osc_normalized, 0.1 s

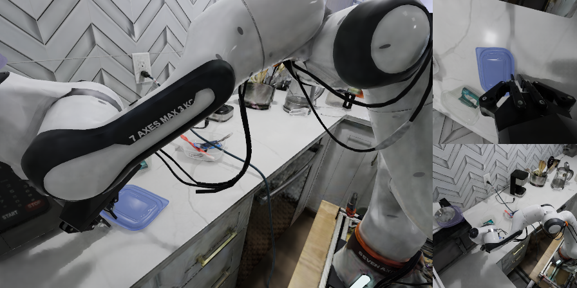R 533 383 30, 3 -28 -96, -17 95 -28, 18. Camera 155 508 446, 49 -70 -52, -80 -60 5

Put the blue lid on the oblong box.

[-0.001, -0.007, -0.018, -0.004, 0.003, -0.004, 0.61]
